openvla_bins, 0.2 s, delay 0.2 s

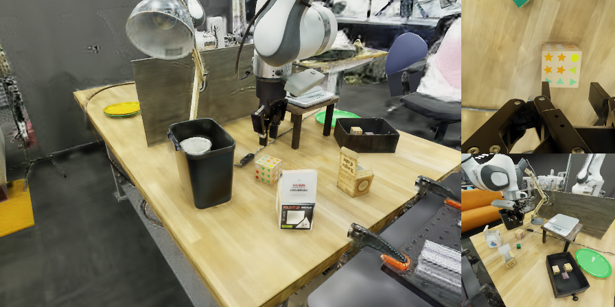R 101 -42 771, 2 87 49, -61 40 -69, 45. Camera 476, -2 -87 -49

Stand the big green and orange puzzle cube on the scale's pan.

129 151 142 128 128 128 255
